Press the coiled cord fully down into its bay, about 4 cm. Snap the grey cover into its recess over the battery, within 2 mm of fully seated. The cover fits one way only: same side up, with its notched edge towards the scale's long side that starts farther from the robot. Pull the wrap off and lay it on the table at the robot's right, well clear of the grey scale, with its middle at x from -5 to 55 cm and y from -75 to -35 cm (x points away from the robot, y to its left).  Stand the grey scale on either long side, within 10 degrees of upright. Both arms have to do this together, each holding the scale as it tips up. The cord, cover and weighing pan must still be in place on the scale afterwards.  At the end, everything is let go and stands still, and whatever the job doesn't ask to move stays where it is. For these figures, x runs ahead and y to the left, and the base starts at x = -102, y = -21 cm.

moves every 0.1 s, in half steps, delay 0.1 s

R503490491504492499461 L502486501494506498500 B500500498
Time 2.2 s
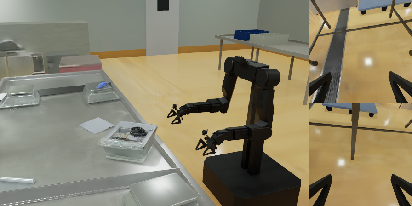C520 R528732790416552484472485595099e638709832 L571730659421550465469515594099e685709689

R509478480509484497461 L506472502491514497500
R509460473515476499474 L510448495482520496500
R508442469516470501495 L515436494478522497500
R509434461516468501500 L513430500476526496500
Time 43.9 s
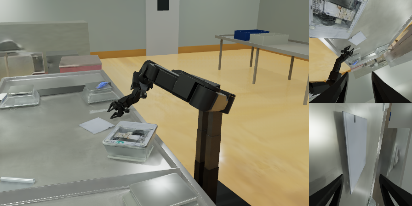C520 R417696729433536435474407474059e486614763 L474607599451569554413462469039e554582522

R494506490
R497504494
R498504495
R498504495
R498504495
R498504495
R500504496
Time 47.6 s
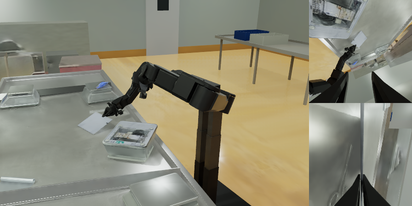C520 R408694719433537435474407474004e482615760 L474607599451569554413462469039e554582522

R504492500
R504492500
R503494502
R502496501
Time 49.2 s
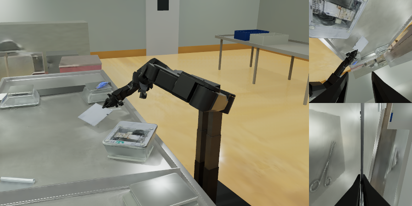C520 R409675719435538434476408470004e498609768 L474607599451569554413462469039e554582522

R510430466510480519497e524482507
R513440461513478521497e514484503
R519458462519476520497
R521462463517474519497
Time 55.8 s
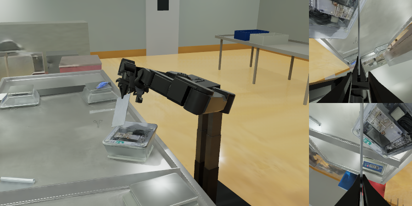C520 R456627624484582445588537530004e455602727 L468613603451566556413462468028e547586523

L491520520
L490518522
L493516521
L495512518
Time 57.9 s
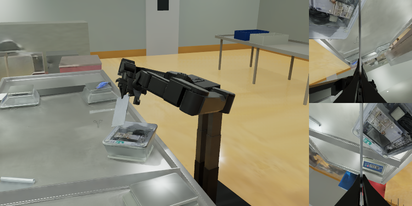C520 R456627624484582445588537530004e455602727 L466616607452567557412463469003e543587525

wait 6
R502500501500498500527
R502500501500498500527
R499500502500500500521
hold
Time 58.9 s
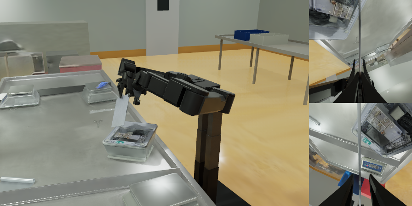C520 R456627624485582445588537531029e455602727 L466617606451567556413463469003e543587525

hold
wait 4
R499494506
R501488510
R504472518
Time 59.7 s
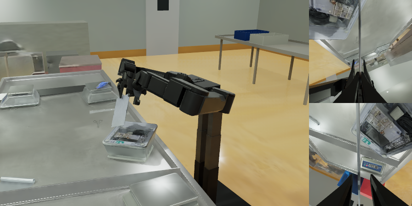C520 R457628624486583445588536532029e455601727 L466617606451567556413463469003e543587525

R503454527e524470530
R495444534495508502500e531464538 L500502500503500499497
R488452537498514499500
R479472532498522492500 L503506495507496495497
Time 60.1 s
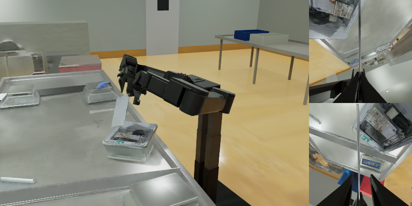C520 R458619629485582445589535529029e459598731 L466616607451566557413463469003e543587524

R475480525497526489500 L502508492514492492497
R468492523497530485500e521484524 L506516490521488487497
R464496519497532485500e521480519 L510520483527484485497
R459500520499534486500 L513522477529482485497
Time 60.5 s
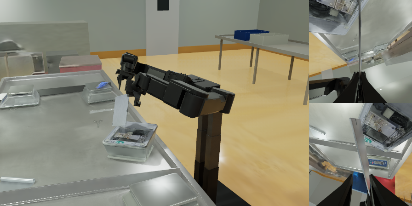C520 R453617633483583447596526510029e461596734 L465618606451562562413474458003e544590523

R462502518498534483500 L516522479530482483497
R462502518496534482500 L515524481531484481497
R461500519496534482500 L517522482531484481497
R461500519498534483500e515484511 L516522479530482483497
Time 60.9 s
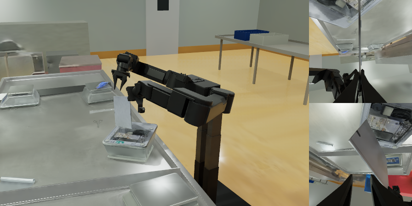C520 R446618635482585450598513487029e463594736 L466621603451554568418496443003e548596519

R462500518498534483500e514478508 L518518480530482483497
R461498519497534485500 L519518483530484483497
R462500518495534484500 L516516484529484485497
R465502517496534482500 L516516484532482484497
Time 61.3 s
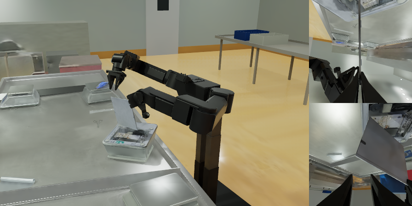C520 R439619637482586453593501464029e464592736 L467625601448545572426519435003e552603515

R468504516498532483500 L517516482532482484497
R477510508497532485471e506482497 L519516483529484485497
R489516503497532485471e504478493 L516514484529482485497
R503520499501528487485 L516514484532482484497e529544485
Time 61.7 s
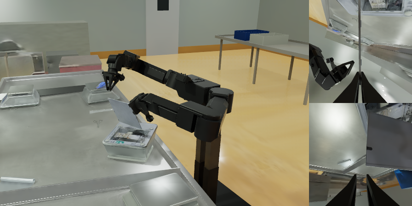C520 R434621640481587455580487442000e464591735 L468628598442535574439542432004e556609513

R517528487499524486500 L518516485532484484497e531546486
R530536480501522487500 L518518485532484484497
R534542480502520485500 L518516485529482485497
R535548479503520483500 L520520489529482485497
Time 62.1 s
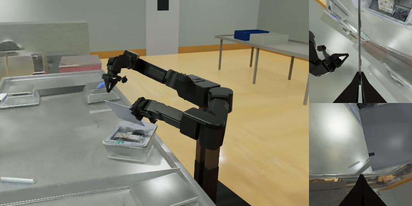C520 R435626639481588457563478426000e463589732 L469631595437526573454563438004e559616511

R532548479502522485500 L525528493529484485497
R532544479502520485500 L529536498529484482497
R534544480500520484500 L530540501529482482497
R531542481500522484500 L530540503529484482497
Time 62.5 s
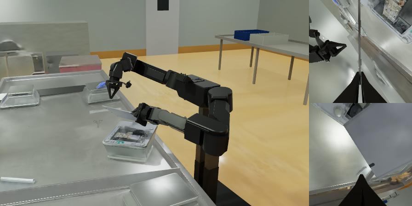C520 R438633636483590460542470414000e458592727 L471638594429519568471580447004e563623510

R532542479500520484500 L534542505529484482497
R531542478497520485500 L531542502529482482497
R531542478497520485500 L533542503529484482497
R530540480498522483500e474548469 L530542503529484482497e527552501
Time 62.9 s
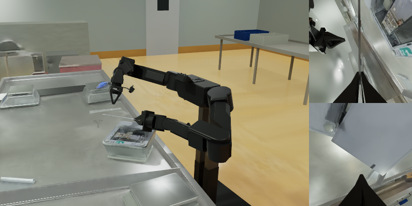C520 R442641634485592463520466408000e453599721 L475647595423516562489592463004e565631510

R530536476495522484500e486516476 L530540503530484483497e527554501
R501526482497530489500 L530540503530482483497
R496530486497532485500 L530540503529482482497
R502544485499530481500 L528538504527486485497
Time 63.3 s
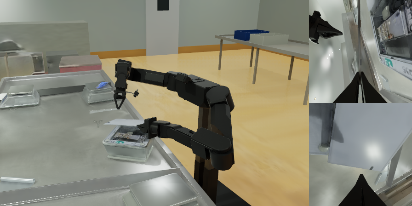C520 R448647629490591460501460408000e451602718 L478656595417514554505598483004e568640511

R506540497504526484500e511450493 L526538503522490490497
R497514501503516495500e511456497 L520526502514494492497
R497510505503512499500 L516524500509496496497
R503512499500510496500 L514520499507498499497
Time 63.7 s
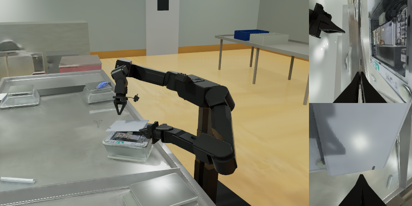C520 R450653627492592463485462409000e452597716 L480661596415511551509599495004e570646512

R503512502502508497500 L513530498505498499497
R503504499501508498500 L509526496
L505518491
L504516493501498498497
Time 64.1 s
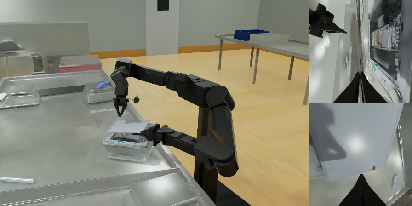C520 R450655628493593464479463409000e452596716 L481665597415510551510600497004e571649513

L504518493502498501497
L506524494
L505526496500498500497
L505514496
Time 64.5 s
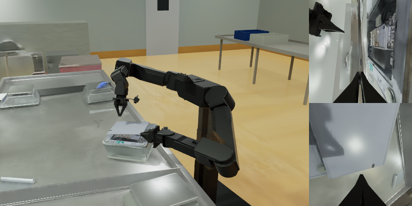C520 R450655628492593464479463409000e452596716 L481667596414507551507600498004e572651513

L505512496
L505506499
L504506498
L505506499
L505504499
L505504499
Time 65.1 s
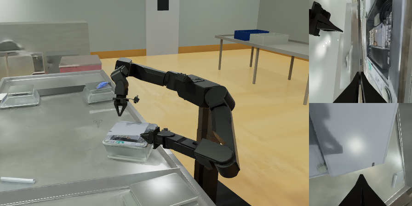C520 R450655628492593464479463409000e452595716 L481668596414508550508600498004e572652513

hold
hold
hold
hold
hold
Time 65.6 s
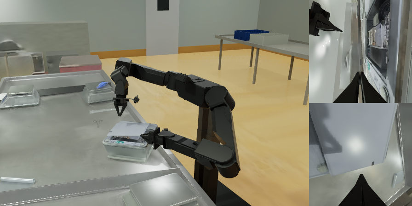C520 R450655628492593464479463409000e452595716 L482668596414508550508600498004e572652513

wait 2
L501506498500502500497
L503512499500504500497
L501518494501504498497
L498522492
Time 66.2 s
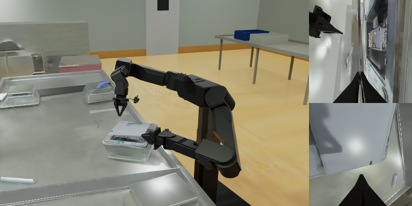C520 R450655628492593464479463409000e452595716 L483669597416507554507600499004e573652513

L494522490
L497520494
L498514496
L497512498
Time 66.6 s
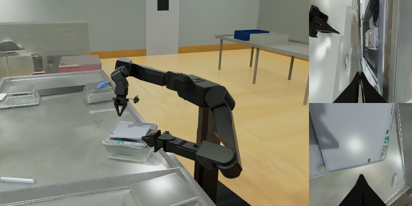C520 R450655628492593464479463409000e452595716 L483672596416508553508600499004e574653513

L495508497
L495506497
L497500498500500500514
L496498500500500500513
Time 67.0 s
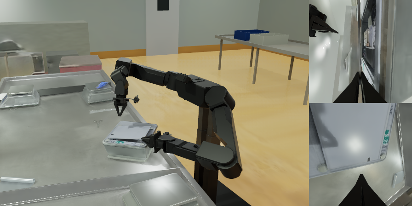C520 R450655628492593464479463409000e452595716 L483673596416508553508600499005e574653514

L497496498500500500511
L497494498
L500494496
L505494491
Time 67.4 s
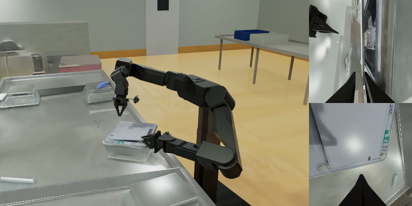C520 R450655628492593464479463409000e452595716 L483673596416508553508600499015e575653513

L512494486
L517492487
L520494489
L522498490
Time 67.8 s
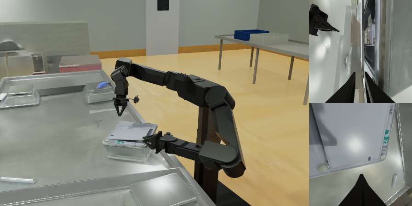C520 R450655628492593464479463409000e452595716 L485672593415508553508600498015e578650512

L528494488
L529492485
L526490487
L520490493
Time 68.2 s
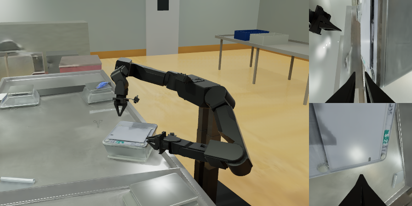C520 R450655628492593464479463409000e452595716 L490671589415508553508600498015e583648511

L516490496
L515488497
L513492494
L514490496
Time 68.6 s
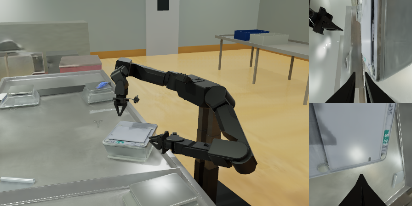C520 R450655628492593464479463409000e452595716 L493670588416508553508600498015e587645511

L513492494
L511492497
L505496499
L501496503
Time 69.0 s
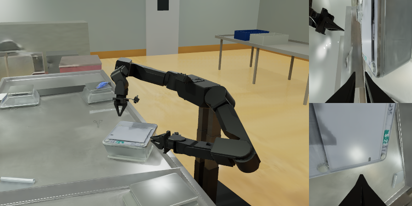C520 R450655628492593464479463409000e452595716 L495669587416508553507600497015e589644510

L501498503
hold
hold
hold
hold
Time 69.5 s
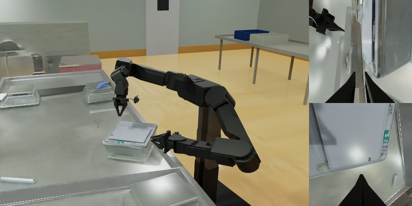C520 R450655628492593464479463409000e452595716 L495669587416508553508600498015e589644510

hold
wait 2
R515520486 L500498496499504497540
R529540473 L499494493496508495540
R550560469502496497500 L498490483490508497540
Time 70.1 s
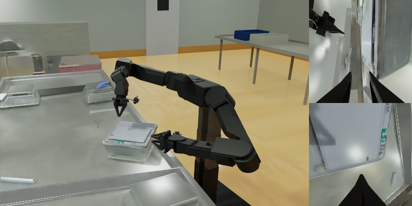C520 R451656624489592462478460411000e451596713 L496670588418511557512599499049e590643510

R557572473504494493500 L492480477488508500540
R548564481506496494500 L492484477491504500540
R547560478505496496500 L491484476491506500524
R549562475 L493486475489510496508
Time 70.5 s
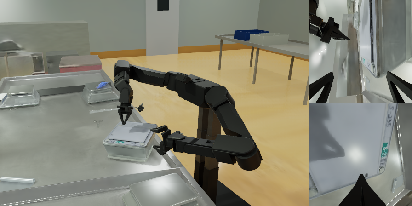C520 R458665618490592462478461411000e448599705 L497668587423515562514599494099e591638509

R543554485505496496500 L486486472489504499500
R534544501504496498500 L487486467488504500500
R520538509 L492490470489510496500
R521542516 L487484463488508498500
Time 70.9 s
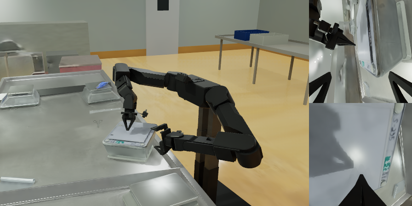C520 R463672615490592462479461410000e446603700 L498666586430522568518598487099e591634509

R519540520 L485484462488508498500
R512532519 L487486467489506496500
R511532520 L485486466489504499500
R510532522e497534517 L487488474493500501500
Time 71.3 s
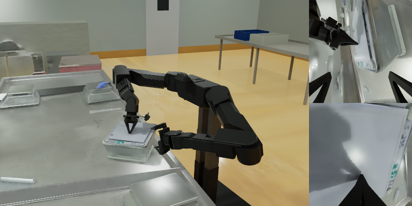C520 R465676616491592462480461410000e445606700 L498664583437528573520596480099e592631508

R509534524e496536519 L486494476495496501500
R513540526503500495500 L489494482496496502500
R515544529506500494500 L489494482496496502500
R514544531506500494500 L489494482496496502500
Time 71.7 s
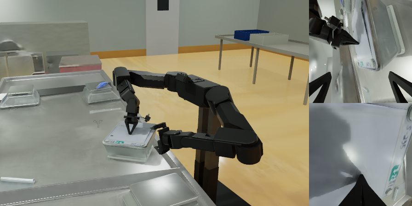C520 R465677616489591460480458411000e445608701 L498664582437529572520596479099e592630508

R514544531508500493500 L489494482496496502500
R512538528509500492500 L492496486
R511532525511500493500 L495498493
R505520519511500493500
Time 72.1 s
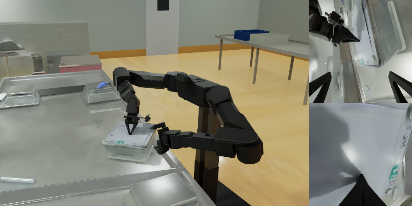C520 R465677616489591459480458412000e445609702 L496663580436529571520596478099e592629508

R502510513508500493500
R498502508507500495500
R498498503506500497500
R495496497
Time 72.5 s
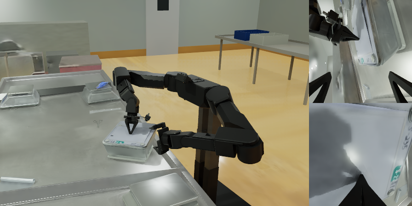C520 R466677617492593463480462410000e445608701 L496663579435529571520596478099e593629508

R492492493
R488486493
R488486493
R487486490
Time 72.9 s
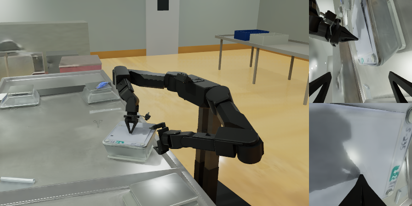C520 R466675616493593464480463409000e445606700 L496663579435529571520596478099e593629508

R489488491
R491492495
R493496496
R495498497
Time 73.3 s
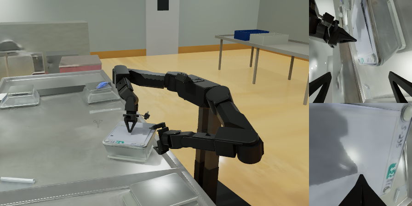C520 R465674615492593464480463409000e445605699 L496663579435529570520596478099e593629508

R495498497
R495498497
R494498499
R495498497
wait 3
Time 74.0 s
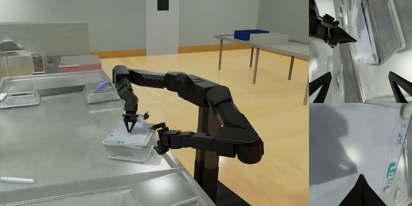C520 R464674615492593464479463409000e446605701 L496663579435529570520596478099e593629508

hold
R505498528
R509496556
R515500575
R517504574
R521514549
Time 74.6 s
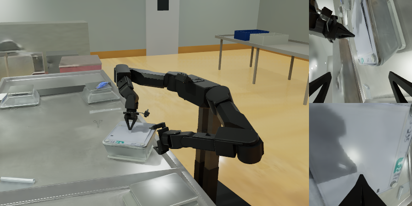C520 R465673625492593464478463410000e447605708 L496663579435529571520596478099e593629508

R520524530
R519530523
R520536525
R517534526
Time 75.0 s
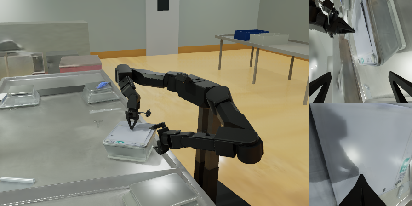C520 R467676627491592463480462410000e448607712 L496663579436529571520596478099e592629508

R517534526
R519534527
R521538528
R522540531505500496500e501534519
